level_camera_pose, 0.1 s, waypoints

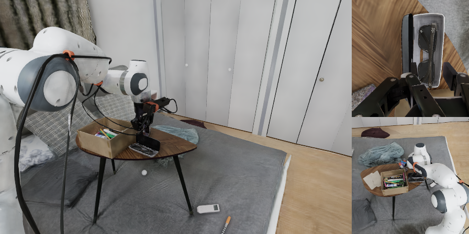R -159 454 832, 0 100 1, -55 1 -83, 41. Camera 567, 0 41 91, 100 1 0
R460614458500600501445501417041

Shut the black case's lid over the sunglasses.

R466617460500600500445500416040
